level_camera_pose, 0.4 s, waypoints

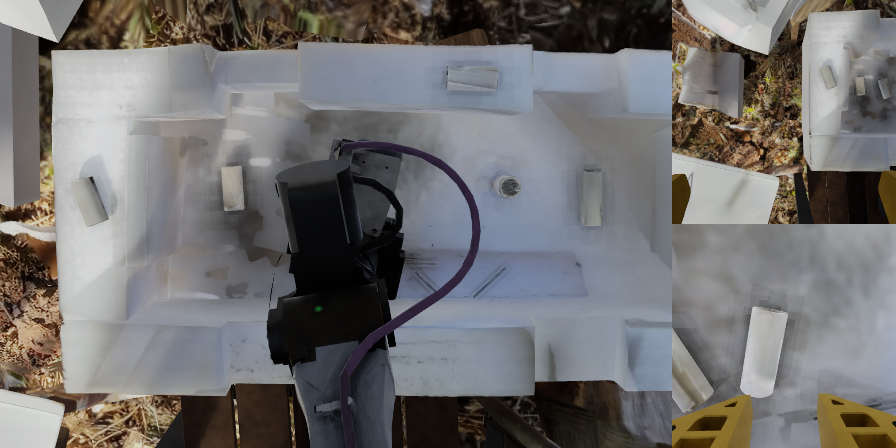R -9 824 -82, 7 97 23, 98 -2 -21, 28. L -313 480 -167, -2 88 48, 100 1 1, 93. Camera 869, -3 99 -10, 100 3 0
R498706230507597523598498479028 L422620208498588548600501501093

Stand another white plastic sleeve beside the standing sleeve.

R495707233513594531592500462028
